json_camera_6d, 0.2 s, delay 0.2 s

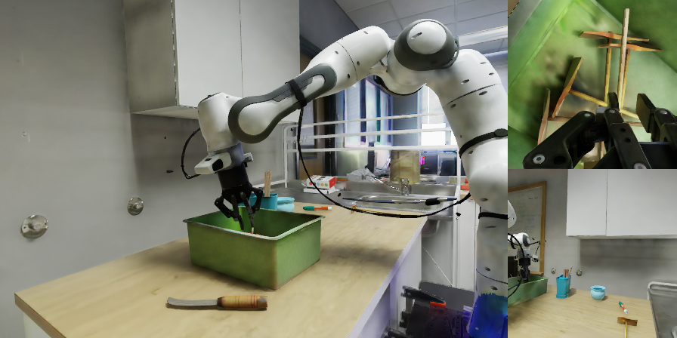R -19 148 794, 26 94 20, 96 -25 -7, 25. Camera 292, -4 -100 -6
{"arm": {"position": [-0.019, 0.148, 0.794], "rotation": [0.017, -0.214, 0.977, 0.965, -0.253, -0.072], "gripper": 0.025}}

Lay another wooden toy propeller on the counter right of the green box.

{"arm": {"position": [-0.011, 0.185, 0.803], "rotation": [0.014, -0.209, 0.978, 0.969, -0.238, -0.064], "gripper": 0.025}}
